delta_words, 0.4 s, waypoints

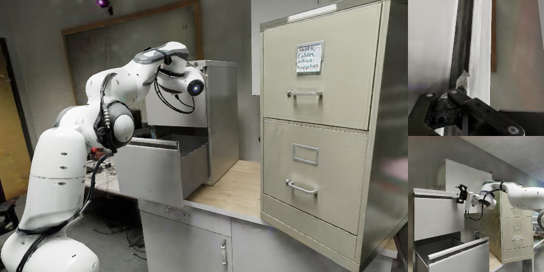R -109 -76 1219, -22 -34 91, -21 -90 -39, 89. Camera 602, -1 24 97, 100 6 0

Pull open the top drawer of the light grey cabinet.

R left 38 up 8 near 74 ccw 1 close 1
